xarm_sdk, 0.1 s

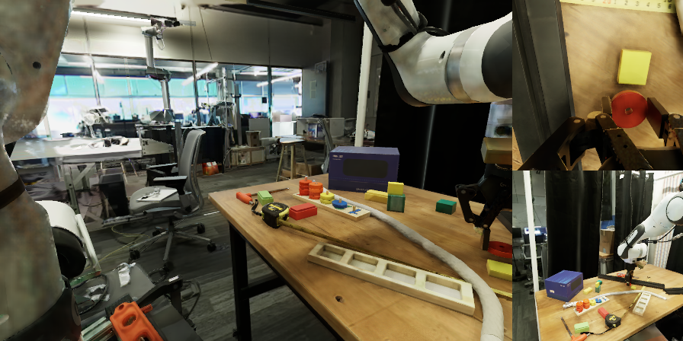R 589 -272 31, 0 1 -100, -30 95 1, 36. Camera 63 -302 246, 62 75 -22, 76 -65 -3
arm.set_servo_cartesian([588.7, -272.3, 30.6, 179.6, 0.1, -162.5])
arm.set_gripper_position(366)

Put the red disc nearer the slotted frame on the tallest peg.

arm.set_servo_cartesian([585.0, -254.8, 86.5, 180.1, -0.1, -159.9])
arm.set_gripper_position(0)
